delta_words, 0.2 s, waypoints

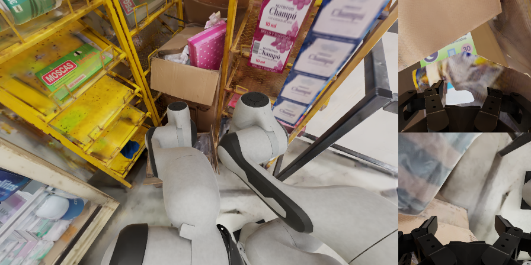R 145 639 299, 1 100 0, 36 -1 -93, 85. L -77 778 359, 0 99 -13, 45 12 88, 55. Camera 952, 0 84 54, 100 0 0

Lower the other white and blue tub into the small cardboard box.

R open 1 L down 8 near 2 tipaway 0 close 40
